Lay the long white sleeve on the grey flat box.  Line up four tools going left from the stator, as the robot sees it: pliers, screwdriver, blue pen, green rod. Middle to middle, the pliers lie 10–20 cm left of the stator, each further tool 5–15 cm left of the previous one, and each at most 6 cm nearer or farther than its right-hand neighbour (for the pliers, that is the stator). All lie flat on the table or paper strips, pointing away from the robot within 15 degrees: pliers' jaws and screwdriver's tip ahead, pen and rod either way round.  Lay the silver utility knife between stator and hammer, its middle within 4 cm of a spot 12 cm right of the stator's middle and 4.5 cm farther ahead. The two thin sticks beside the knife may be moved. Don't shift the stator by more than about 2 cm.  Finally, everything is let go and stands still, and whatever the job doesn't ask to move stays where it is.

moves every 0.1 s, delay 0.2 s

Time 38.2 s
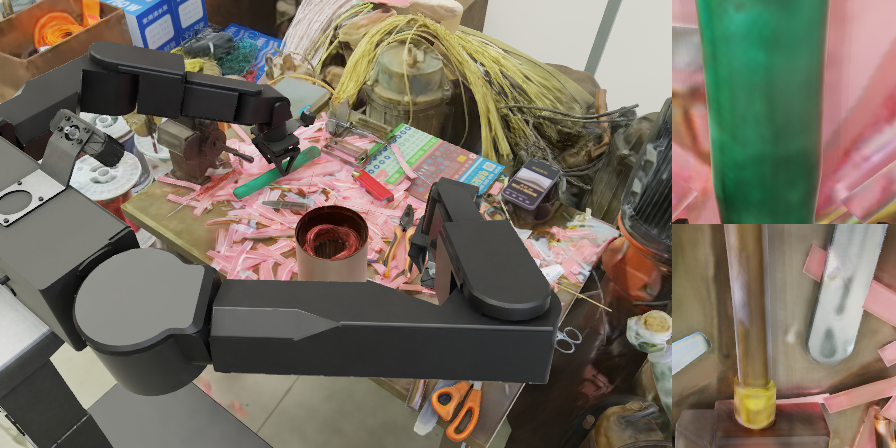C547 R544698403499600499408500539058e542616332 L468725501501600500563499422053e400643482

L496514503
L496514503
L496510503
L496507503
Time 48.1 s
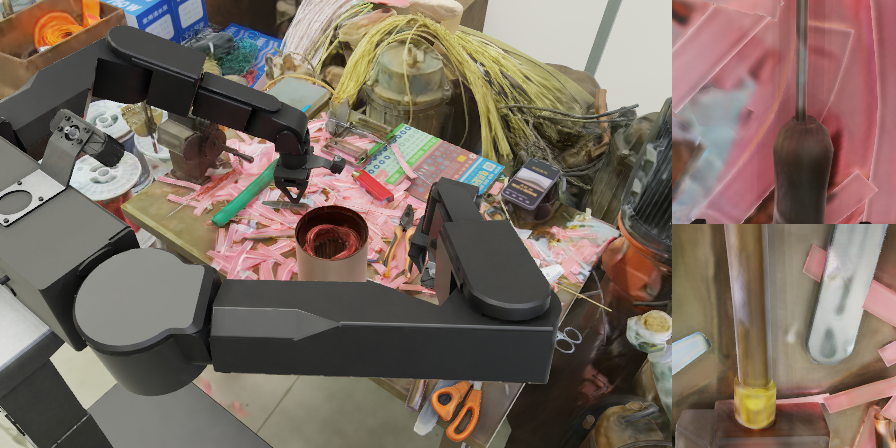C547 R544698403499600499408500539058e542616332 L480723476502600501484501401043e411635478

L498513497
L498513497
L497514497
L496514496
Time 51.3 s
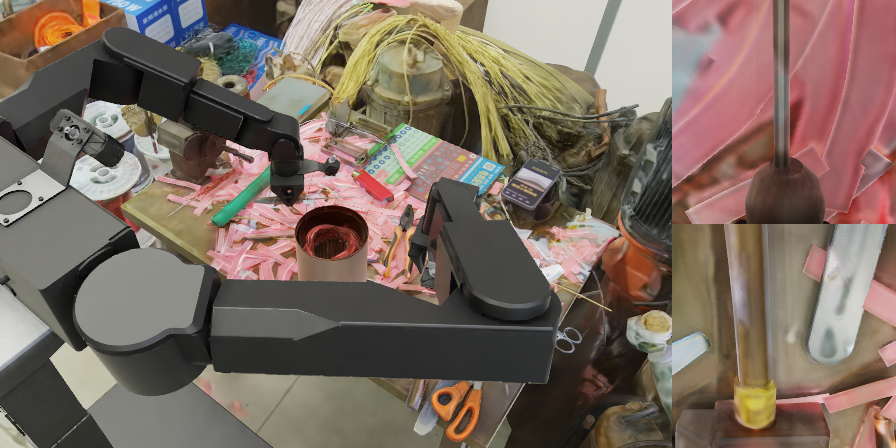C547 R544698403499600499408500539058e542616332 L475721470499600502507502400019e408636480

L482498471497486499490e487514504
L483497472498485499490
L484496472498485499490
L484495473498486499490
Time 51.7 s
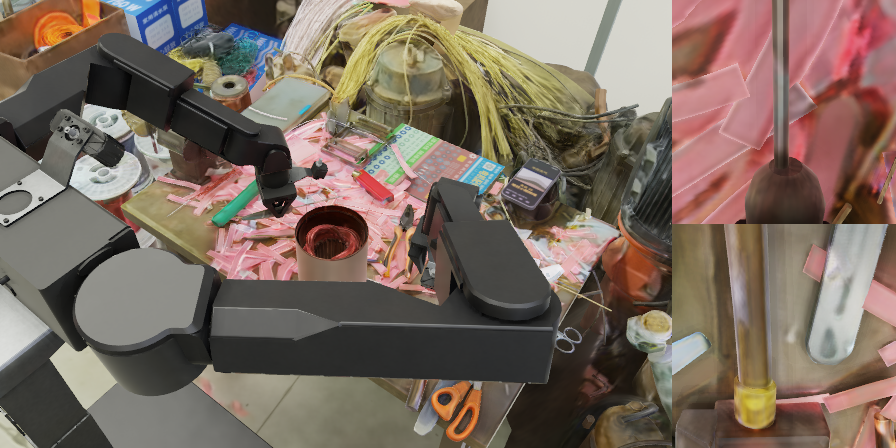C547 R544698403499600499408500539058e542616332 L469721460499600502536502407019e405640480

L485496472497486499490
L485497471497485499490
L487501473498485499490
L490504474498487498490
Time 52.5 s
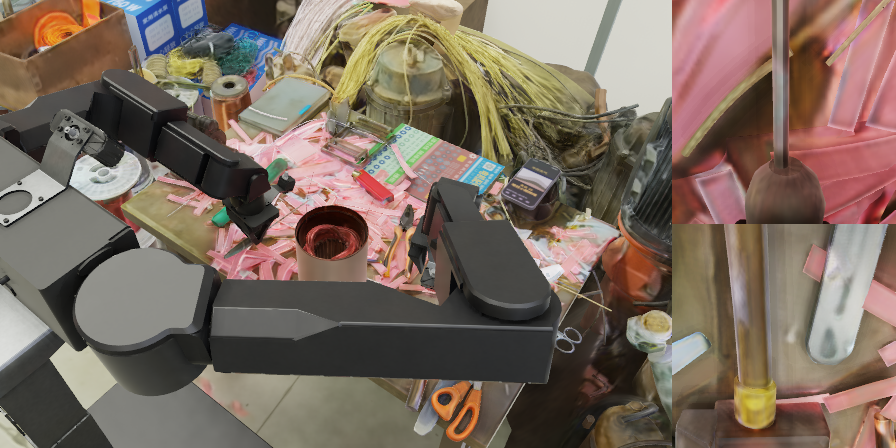C547 R544698403499600499408500539058e542616332 L459724446499600501569502428019e402655478

L501507497
L501505499499498499490
L503504500500498499490
L502505500500497499490
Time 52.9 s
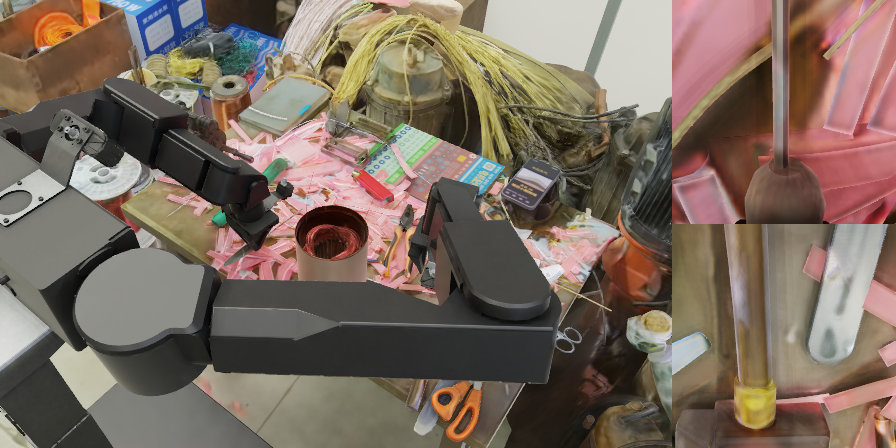C547 R544698403499600499408500539058e542616332 L459728445499600500572501430019e402659477

L502505499
L503502499
L503500500
L503500500
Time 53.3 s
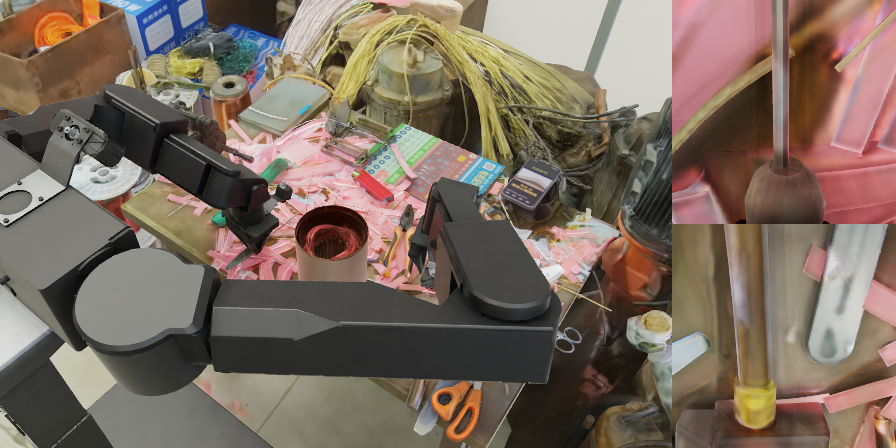C547 R544698403499600499408500539058e542616332 L459730445499600499574500432019e402661477

L503500500
L502499500
hold
hold
L501500500500500500519
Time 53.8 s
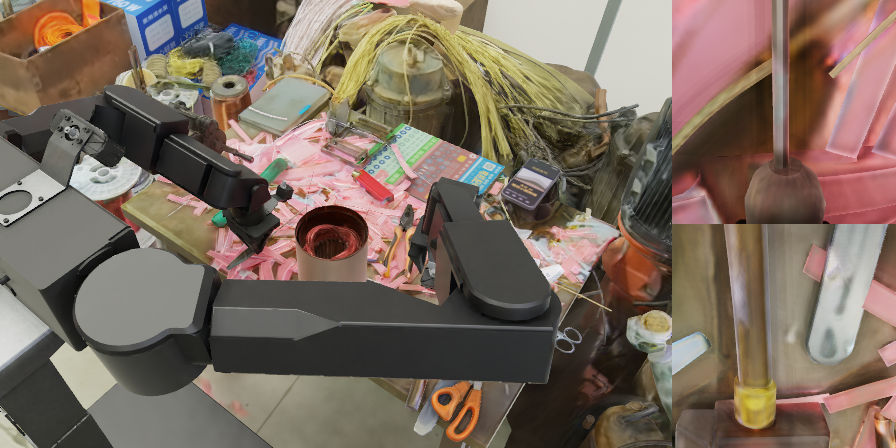C547 R544698403499600499408500539058e542616332 L459730445499600500574500432019e402661477

L501500500500500500519
L501499500500500500516
hold
hold
hold
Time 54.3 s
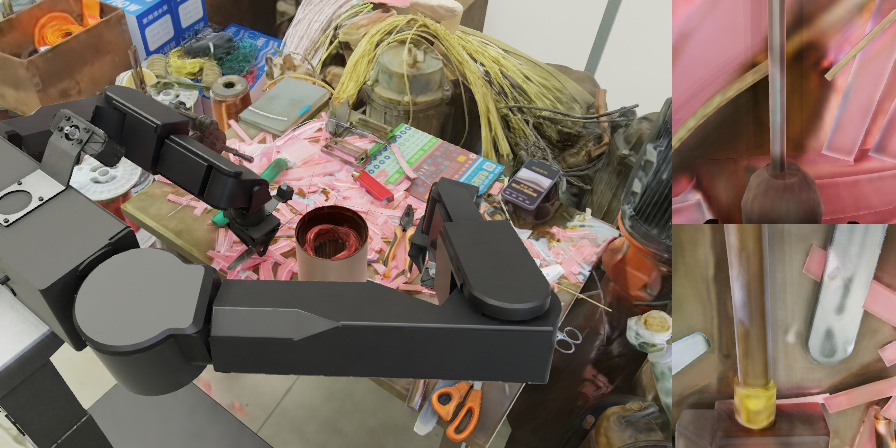C547 R544698403499600499408500539058e542616332 L460730445499600500574500432036e402661477

hold
L500485501
L500472500
L511457506499504498500
L519452509498508498500
L526467517499510498500
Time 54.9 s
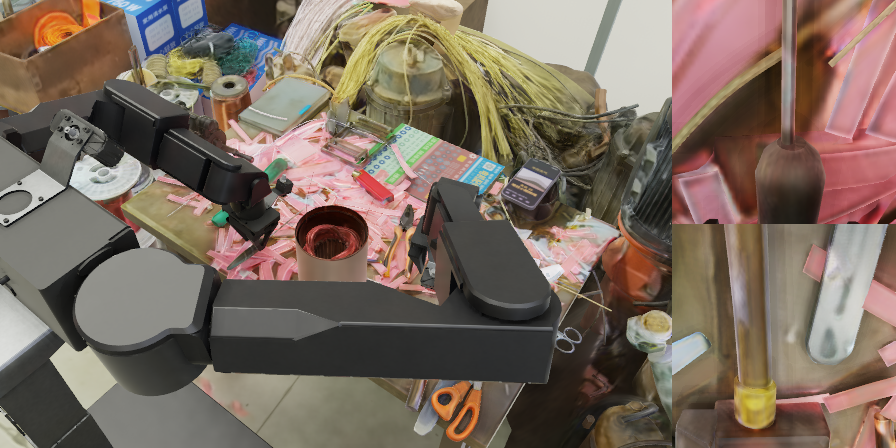C547 R544698403499600499408500539058e542616332 L460724445499600499573500432036e403657477

L530484519498512498500
L525498520497509501500
L525498521498508502500
L530494523498509500500
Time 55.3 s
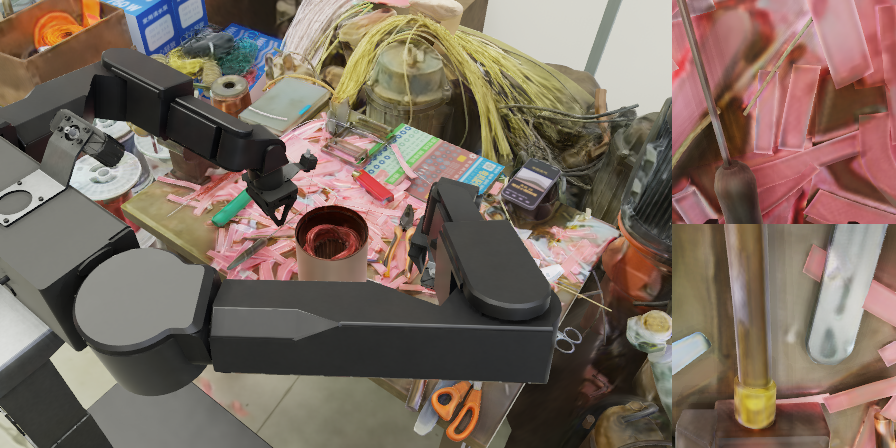C547 R544698403499600499408500539058e542616332 L471712449503600494559494420036e406643479

L529494521498508500500
L528496518498508500500
L532497514497511499500
L526497510498507500500
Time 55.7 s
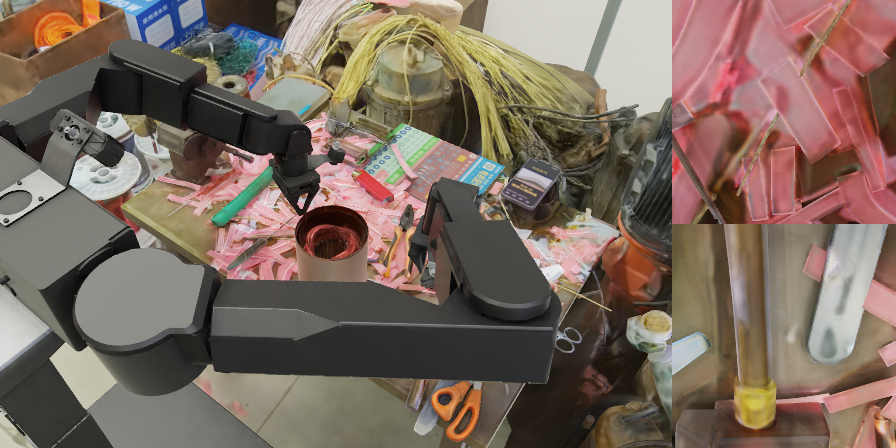C547 R544698403499600499408500539058e542616332 L483710455503599489544489411036e412639478

L526498506499507500500
L530498499497512499500e527491484
L525499498498508499500e525489485
L523500495499507500493
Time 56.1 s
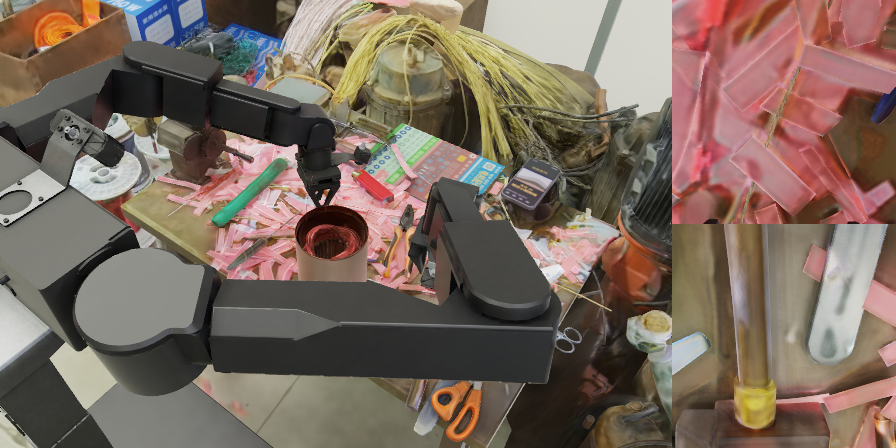C547 R544698403499600499408500539058e542616332 L494709455502599483527483405036e419638474

L521501490498509500493
L523503486498507500500
L514503490498504500500
L509505494498503500500
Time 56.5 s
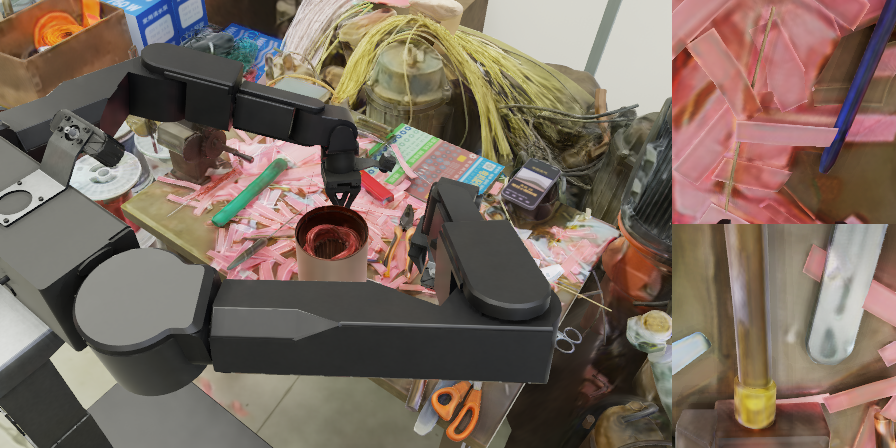C547 R544698403499600499408500539058e542616332 L506708450502598480511480403029e429636467

L507506495498504501500e512498489
L510505492498503501500e515496487
L510503492500504500500
L508498497500502499500
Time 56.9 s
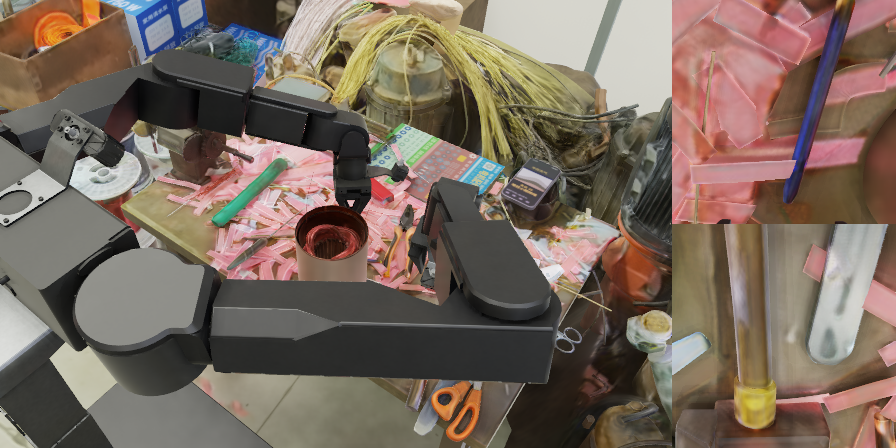C547 R544698403499600499408500539058e542616332 L509710446500597477505477403029e434636463

L505500501500501500500
L505500499
L506501497500502500500
L505501495499503500500
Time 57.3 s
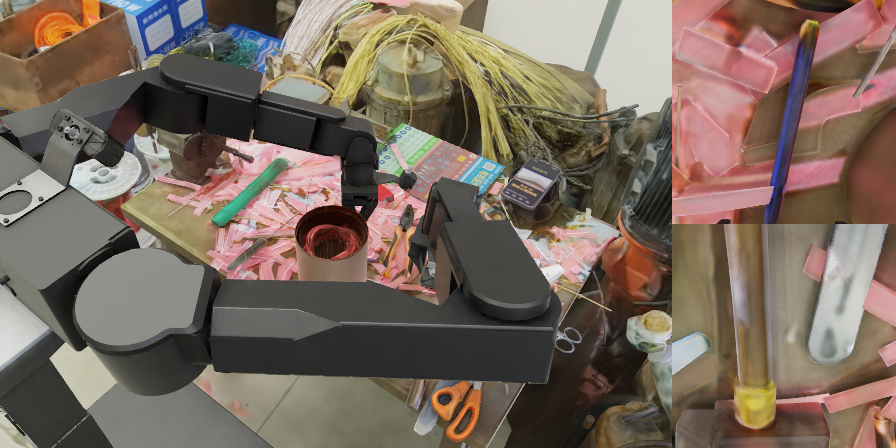C547 R544698403499600499408500539058e542616332 L512710444501597476500476403029e438636459

L504502499e508494491
L501502501e506494494
L500500505
L501497504
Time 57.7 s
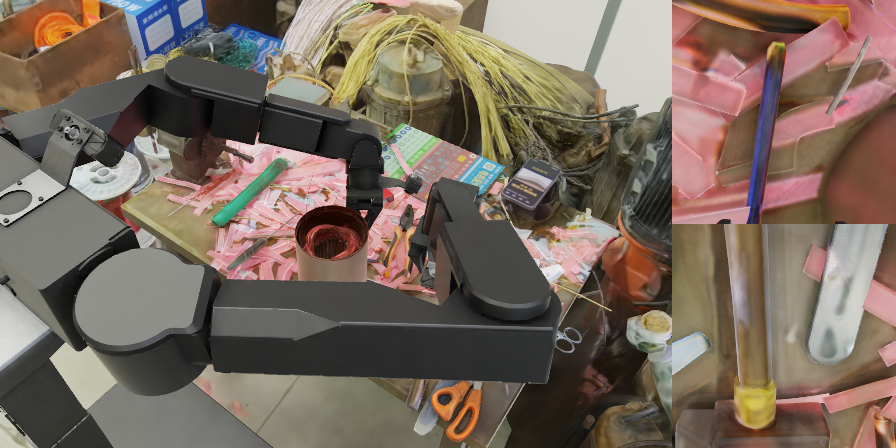C547 R544698403499600499408500539058e542616332 L514711441500597474497474404029e440636457

L501497504
L501497503
L501498503
L500499503
hold
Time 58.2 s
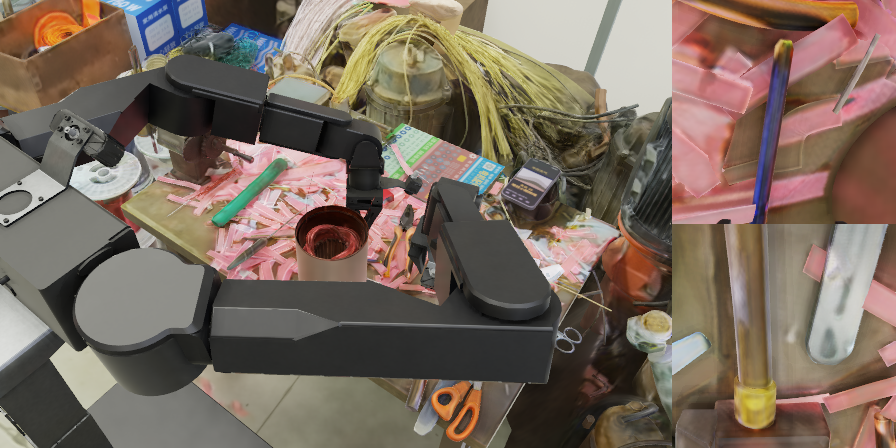C547 R544698403499600499408500539058e542616332 L514710442500597475497475403029e440635457

hold
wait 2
L497509499500504500500
L494518498500507500500
L491528496500508501500
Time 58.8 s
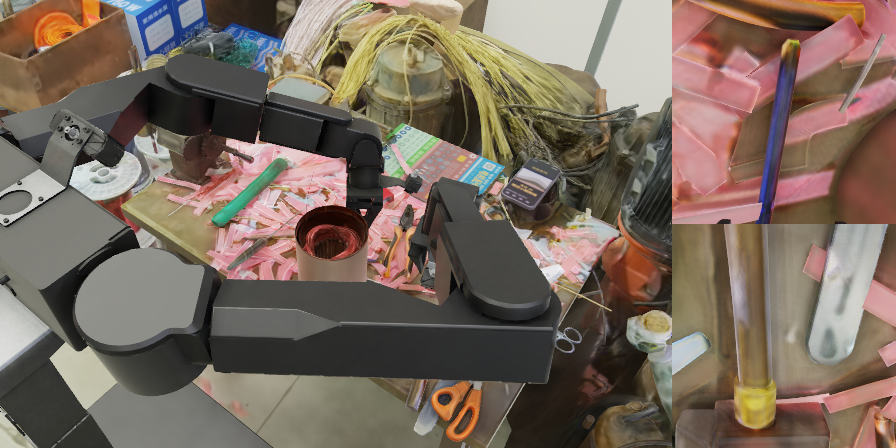C547 R544698403499600499408500539058e542616332 L514710442500597475496475403029e441635457

L489534493499507502500
L491532492500506502500
L495520494500504501500
L497515494
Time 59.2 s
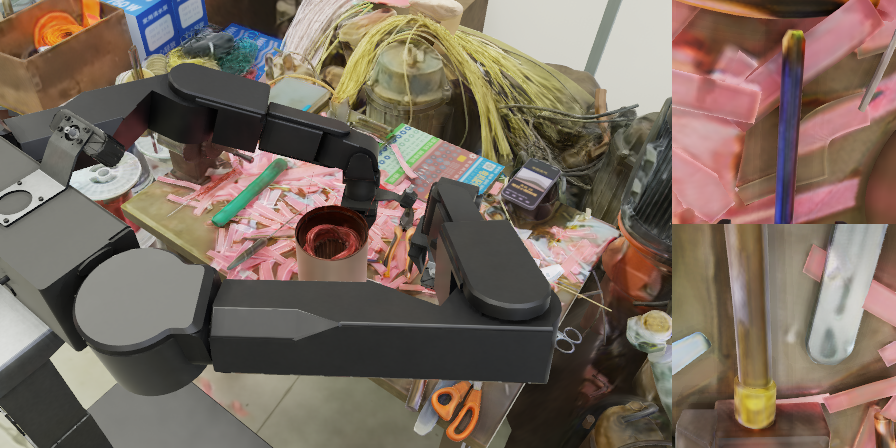C547 R544698403499600499408500539058e542616332 L511719441497597476486476404029e441639456

L497515495
L496518494
L496516493
L497514494
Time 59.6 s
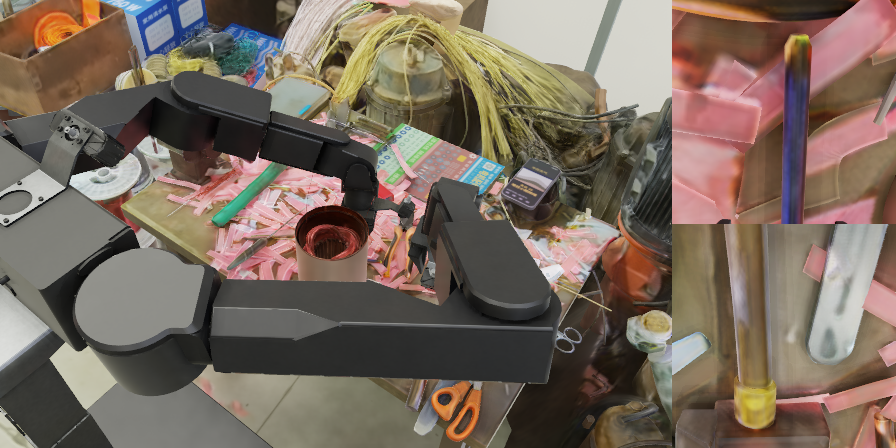C547 R544698403499600499408500539058e542616332 L511724441497597476484476404029e442642454

L497513495
L497513495
L497513494
L498510494
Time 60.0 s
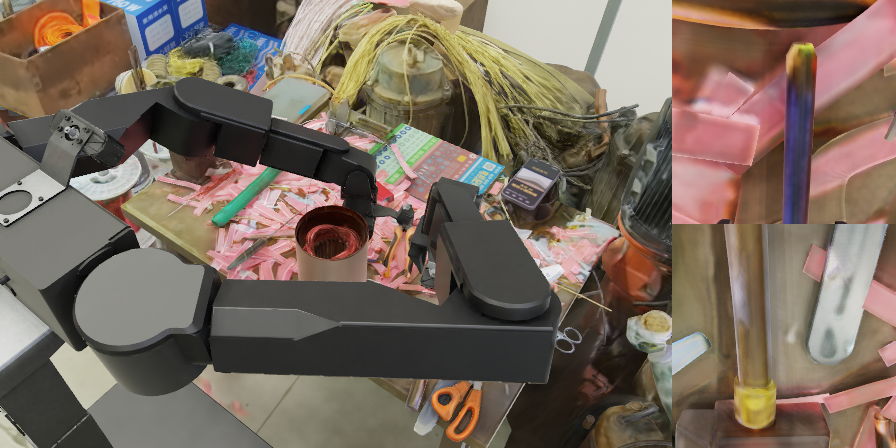C547 R544698403499600499408500539058e542616332 L511727440497597476484476404029e442644453

L497508495
L497506496
L497506497
L497506496
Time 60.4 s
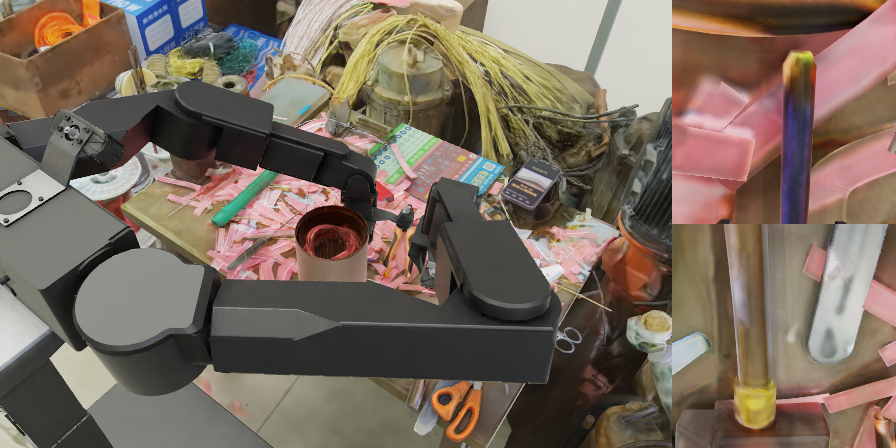C547 R544698403499600499408500539058e542616332 L511728439497597476484476404029e442645453

L497506497
L498505497
L499502498
hold
hold
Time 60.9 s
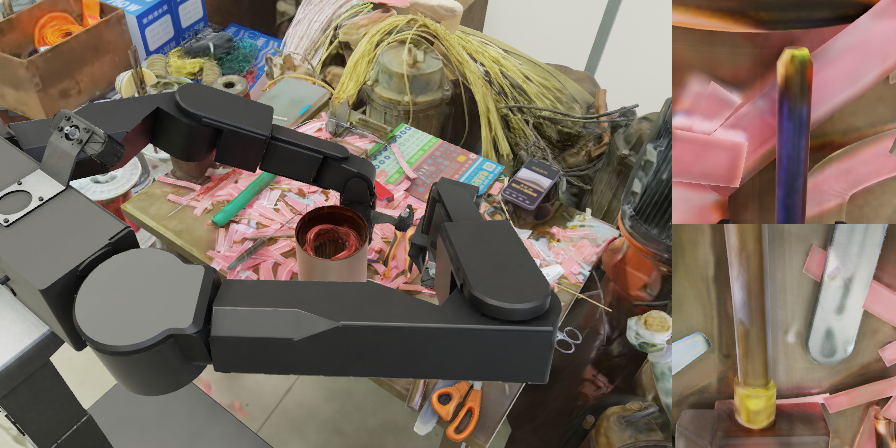C547 R544698403499600499408500539058e542616332 L510730439496597476484475404029e442646453

hold
L500500499500501500487
L500501499500501500487
L500501499500501500494
hold
L500501502
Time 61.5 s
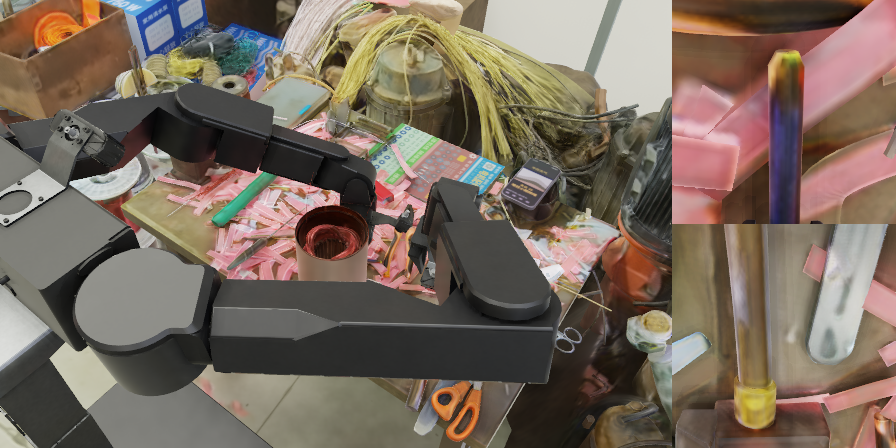C547 R544698403499600499408500539058e542616332 L510730438496597476483475405015e442646452

hold
L500502500
L500502499
L500502499500500500485
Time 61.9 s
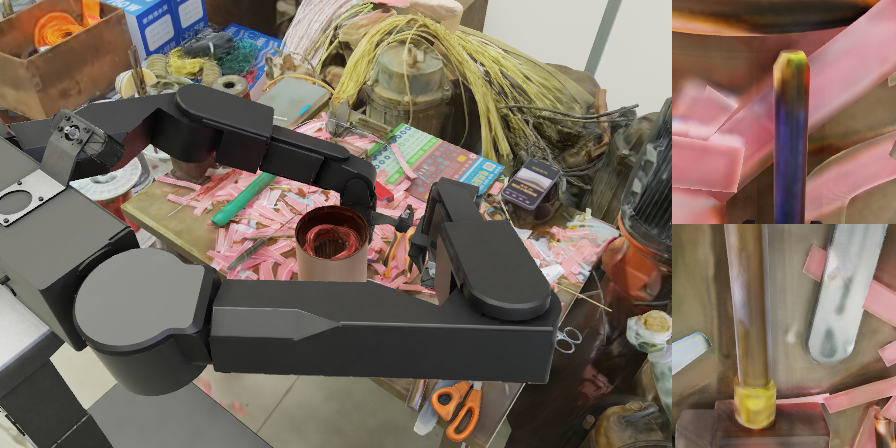C547 R544698403499600499408500539058e542616332 L510730439496597476483475405015e443647452

L500502499500500500485
L500502499500500500493
L500502499500500500493
L500501499500500500493
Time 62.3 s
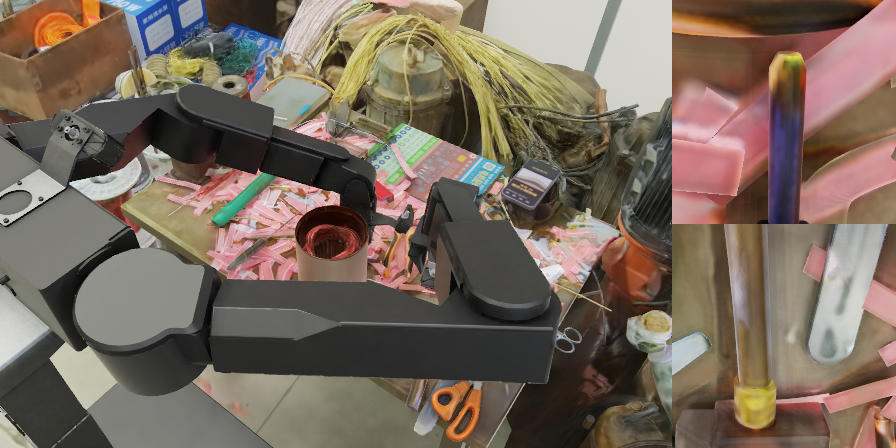C547 R544698403499600499408500539058e542616332 L510730439496597476483476405007e443647452

hold
L499501499
hold
hold
L500500500
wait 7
L500487504
L501474508
L493466519502493500493
L486463534503485499493
L474472538503484499494
